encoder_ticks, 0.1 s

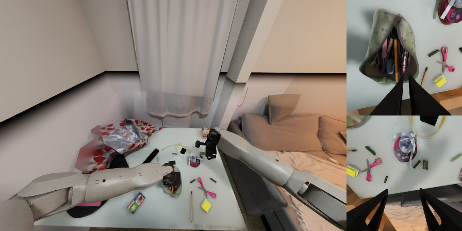R joints -42 -42 58 90 30 -53 84, 575 -198 164, 0 -1 -100, 97 -24 0, 72. L joints 51 44 -92 -108 130 15 -57, 418 46 90, 13 -22 -97, -1 -98 22, 12. Torso joints -206. Base. Camera 154 59 843, 79 0 -61, 1 -100 0
1570,1569,2711,3076,2389,1444,3009,72,2626,2552,998,815,3523,2217,1402,12,-206,0,0,2048

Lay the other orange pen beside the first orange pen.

1570,1569,2711,3076,2389,1444,3009,74,2634,2554,1004,839,3547,2243,1405,11,-206,0,0,2048
